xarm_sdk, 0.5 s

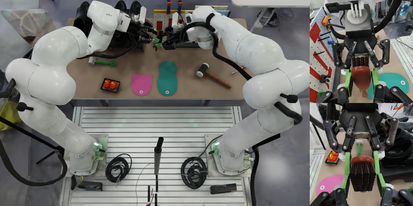R 486 -10 232, 8 89 -44, 100 -9 0, 52. L 486 -4 263, -8 -88 -47, -100 8 1, 35. Camera -262 12 1175, 39 0 -92, 0 -100 0
right.set_servo_cartesian([486.3, -10.3, 231.7, 179.8, -63.7, 84.9])
right.set_gripper_position(542)
left.set_servo_cartesian([485.5, -4.0, 263.3, 178.9, -62.2, -93.9])
left.set_gripper_position(367)

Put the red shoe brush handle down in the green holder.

right.set_servo_cartesian([485.4, -9.5, 232.8, 179.8, -63.8, 85.0])
right.set_gripper_position(0)
left.set_servo_cartesian([485.9, -3.7, 263.6, 178.9, -62.2, -93.9])
left.set_gripper_position(0)
